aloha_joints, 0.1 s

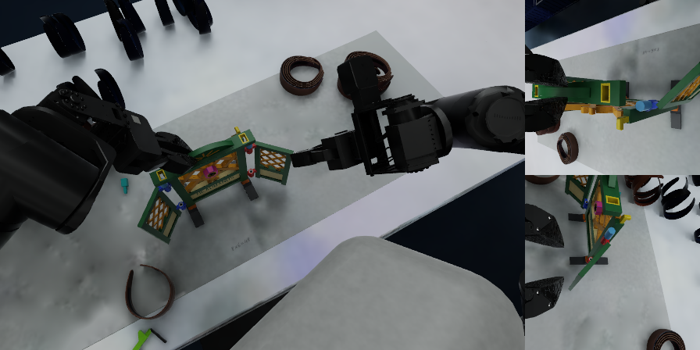R joints -45 -82 44 -141 -144 24 -59, 380 -178 288, 47 27 -84, 2 -96 -29, 38. L joints -88 41 -72 -109 -136 -66 54, 458 29 328, 1 -50 -86, 100 2 0, 12. Camera 165 21 872, 34 -17 -93, -44 -90 0
[-1.539, 0.714, -1.255, -1.900, -2.376, -1.146, 0.938, 0.13, -0.781, -1.424, 0.770, -2.463, -2.511, 0.411, -1.037, 0.41]

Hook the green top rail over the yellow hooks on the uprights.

[-1.539, 0.709, -1.254, -1.893, -2.377, -1.146, 0.938, 0.00, -0.781, -1.424, 0.770, -2.463, -2.511, 0.411, -1.037, 0.42]
